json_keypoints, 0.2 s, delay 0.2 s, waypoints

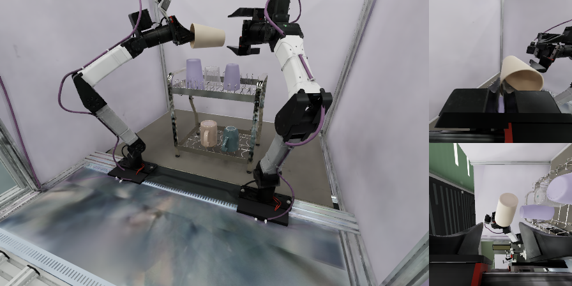R 217 -84 570, 64 77 1, 1 0 -100, 92. L 243 81 557, 59 -76 26, -79 -61 1, 5. Camera -578 -304 584, 81 29 -51, 34 -94 0
{"right": {"points": [140.0, -176.2, 569.3, 216.4, -84.3, 626.0, 217.5, -84.1, 514.4]}, "left": {"points": [172.0, 172.2, 526.1, 233.2, 73.0, 557.3, 252.9, 88.3, 557.0]}}

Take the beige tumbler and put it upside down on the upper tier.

{"right": {"points": [140.0, -176.2, 568.8, 215.9, -84.2, 626.0, 218.0, -84.1, 514.5]}, "left": {"points": [168.1, 165.4, 531.2, 230.3, 70.2, 570.9, 246.1, 82.5, 570.7]}}
